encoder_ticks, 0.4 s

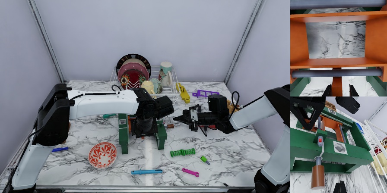R joints 20 100 33 37 -54 -54, 298 -142 107, 20 94 -28, 87 -4 48, 0. L joints -65 127 109 -67 -14 -71, 232 8 88, 27 2 -96, 13 -99 1, 25. Camera -186 11 652, 77 -1 -64, 0 -100 2
2280,3187,2428,2474,1437,1431,0,1310,3494,3290,1291,1887,1235,25

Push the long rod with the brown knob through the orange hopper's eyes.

2289,3195,2414,2443,1436,1432,0,1308,3500,3292,1284,1883,1232,25
